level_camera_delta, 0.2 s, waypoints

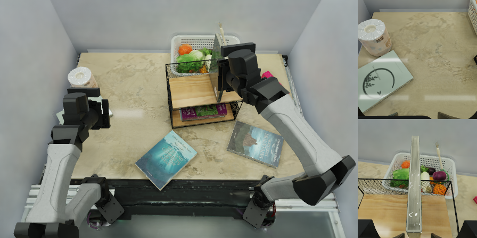R 167 630 503, -12 53 84, 99 -2 15, 40. L -289 747 413, 1 65 76, 100 0 -1, 60. Camera 939, 0 87 49, 100 -1 0

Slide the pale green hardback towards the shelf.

R504489471503499503499 L500500500500500500499
